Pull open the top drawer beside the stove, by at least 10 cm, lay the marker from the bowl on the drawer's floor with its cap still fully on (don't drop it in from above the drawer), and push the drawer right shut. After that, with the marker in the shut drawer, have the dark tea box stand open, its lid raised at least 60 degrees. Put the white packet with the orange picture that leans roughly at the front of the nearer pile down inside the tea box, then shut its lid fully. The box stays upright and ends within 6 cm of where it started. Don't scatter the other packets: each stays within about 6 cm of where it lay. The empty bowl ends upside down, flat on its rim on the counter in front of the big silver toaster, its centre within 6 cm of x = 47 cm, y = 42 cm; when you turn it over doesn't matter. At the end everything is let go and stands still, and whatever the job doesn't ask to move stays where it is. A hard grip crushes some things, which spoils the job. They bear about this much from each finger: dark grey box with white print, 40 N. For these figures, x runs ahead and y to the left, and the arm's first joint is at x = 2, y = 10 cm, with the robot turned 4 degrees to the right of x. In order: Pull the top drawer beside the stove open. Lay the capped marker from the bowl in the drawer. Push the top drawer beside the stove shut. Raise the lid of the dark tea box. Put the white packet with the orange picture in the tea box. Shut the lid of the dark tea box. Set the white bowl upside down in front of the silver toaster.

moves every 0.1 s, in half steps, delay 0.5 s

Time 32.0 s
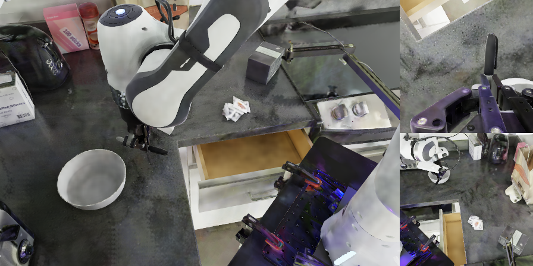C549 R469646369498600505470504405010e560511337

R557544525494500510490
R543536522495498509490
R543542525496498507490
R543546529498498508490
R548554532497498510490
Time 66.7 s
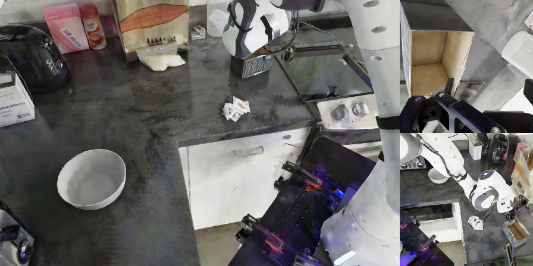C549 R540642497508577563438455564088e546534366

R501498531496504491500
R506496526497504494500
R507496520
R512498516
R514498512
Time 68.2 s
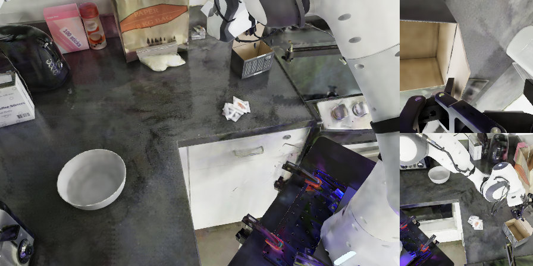C549 R538642506517581556439464571088e541540368

R466488451500496500500
R460486441
R467496424493484501460
R481504413487472502460
R497508413482460503462
R500506415481452505472
R500500419480448507482
R496496422483446506491
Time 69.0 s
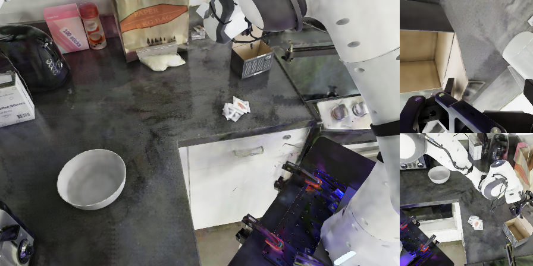C549 R533641503517581557436465569086e540539366

R496496426484446507500
R496498431485446505500
R508506442485446505500
R518514453485446503500
R524530470486454504500
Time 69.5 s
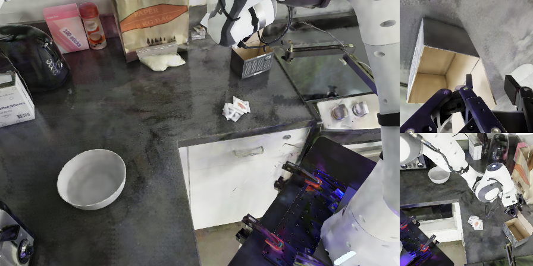C549 R533647492506587548422474557046e549532366

R523538483487462502500
R511534488492472502500
R495536497495482501500
R483536502497490501500
R478534506
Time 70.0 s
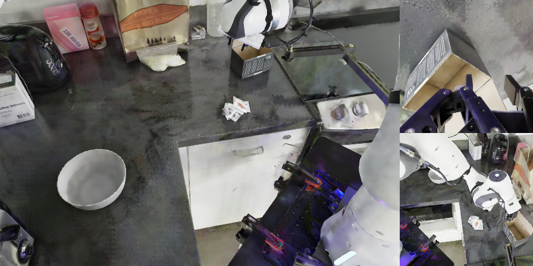C549 R535650485491592537408478532046e566527371

R480528507
R483522509
R486518508
R486518508
R487518506
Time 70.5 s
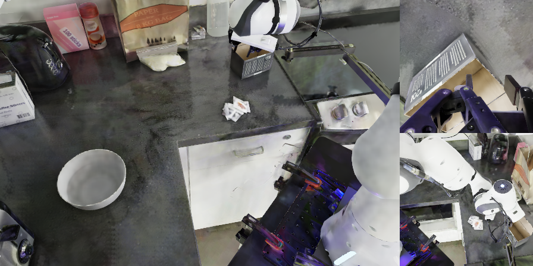C549 R539657484486594531404479521046e573529376

R487518506
R487512506
R488506505
R488502505
R489500503
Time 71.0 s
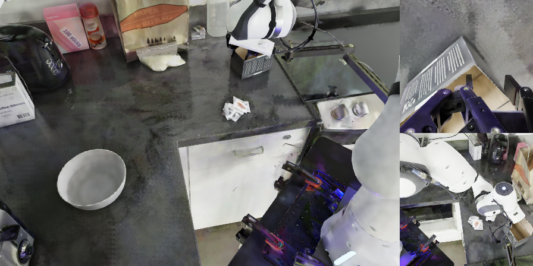C549 R538661485486595529404479521046e573532379

R488498500503498502476
R488498500503498502476
R490498501503498502480
R495498501503500502490
hold
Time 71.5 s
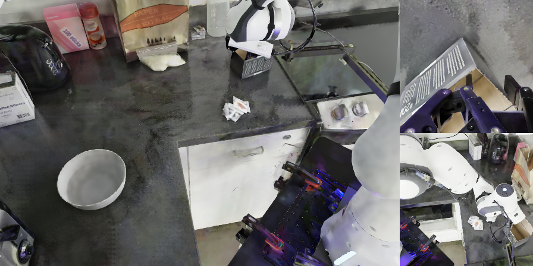C549 R537663486486595529404479521046e572534380

hold
hold
hold
R502500497
R502500497
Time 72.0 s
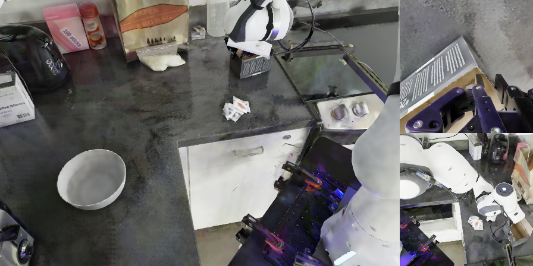C549 R536663486485594530404478520022e572534380

R502500497
R502500497
R502500497
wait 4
R503498499500512500500
R503498499500522500500
R504498498500532500500
R504498498501538498500
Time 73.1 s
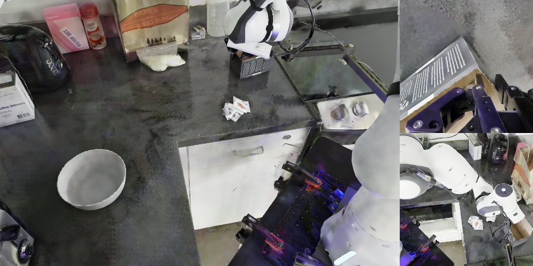C549 R536663486485594530404478520022e572534380

R504496498501542498500
R504496498501542498500
R505496499501544498500
R507496499500544500500
R507498499498544499500
R506500501498542499500
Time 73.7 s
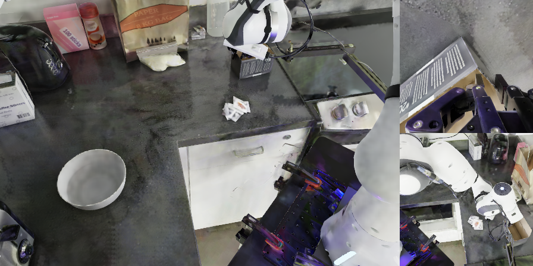C549 R536663486488594532408477532022e568534379

R506502501498542496500
R504502500498542496500
R504504500497544498500
R502504501497544498500
R501502503497532498500
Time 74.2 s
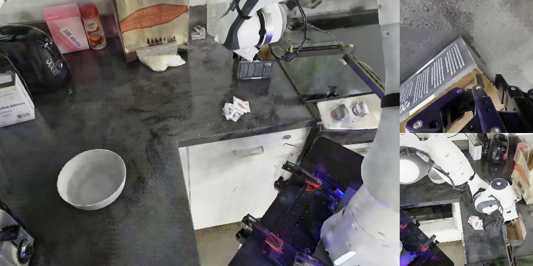C549 R537663486495594535417477551022e561534376

R499502506498520496500
R499502511498512496500
R499502511496508495500
R499502511496508495500
R497500510496506495500
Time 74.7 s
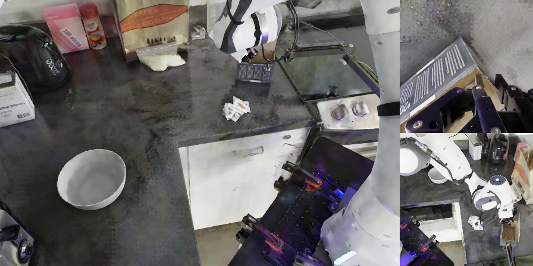C549 R538663485503594535434476571022e553535373

R495500509498504496500
R496500507
R498500503
hold
hold
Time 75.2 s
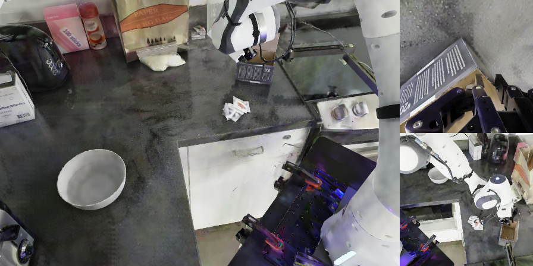C549 R538663484506594534437476574022e551535372

hold
hold
R501498498500500500524
R501498498500500500524
R501498498500500500521
